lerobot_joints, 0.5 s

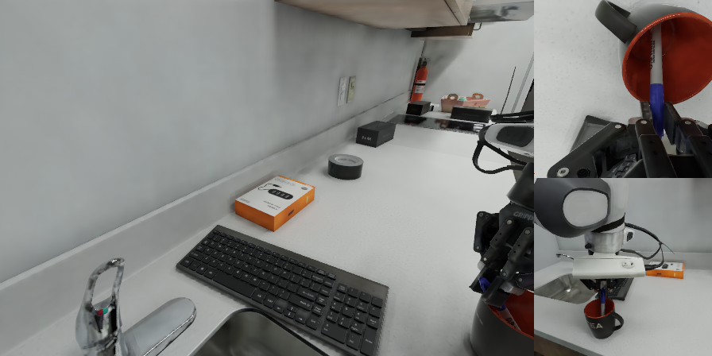R joints 7 -32 -22 -166 10 143 -50, 359 -25 103, 18 27 -95, -52 84 15, 14. Camera 456 341 375, 52 -74 -43, -82 -57 0
{"j1.pos": 7.0, "j2.pos": -32.3, "j3.pos": -21.6, "j4.pos": -166.2, "j5.pos": 9.9, "j6.pos": 143.0, "j7.pos": -50.1, "grip.pos": 16}

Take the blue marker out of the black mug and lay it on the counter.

{"j1.pos": 7.6, "j2.pos": -31.2, "j3.pos": -20.3, "j4.pos": -165.6, "j5.pos": 11.0, "j6.pos": 143.5, "j7.pos": -47.8, "grip.pos": 0}
